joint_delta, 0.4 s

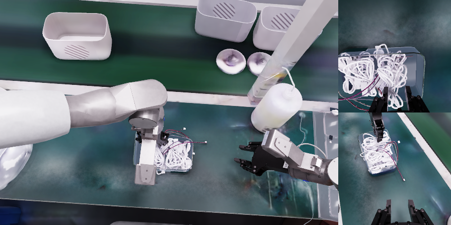R joints 77 83 -106 -110 49 5 31, 380 -201 122, 31 68 -66, 93 -38 5, 31. L joints -98 15 121 -83 3 -26 -58, 411 44 72, 0 0 -100, 2 100 0, 31. Camera 160 10 868, 40 -1 -91, 6 -100 3

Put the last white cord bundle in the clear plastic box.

R488535495480541504466499 L504486496505495509497489
